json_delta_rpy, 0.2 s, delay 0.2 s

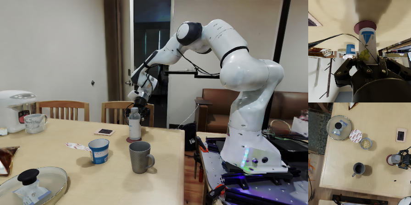R 489 -189 108, -1 87 -50, -100 -1 1, 61. Camera 255 610 416, 15 -96 -23, -99 -16 2

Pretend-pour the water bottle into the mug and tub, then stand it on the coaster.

{"arm": {"position": {"x": -0.8, "y": 0.6, "z": -0.1}, "rotation": {"roll": -0.1, "pitch": 0.2, "yaw": 0.0}, "grip": 0.23}}
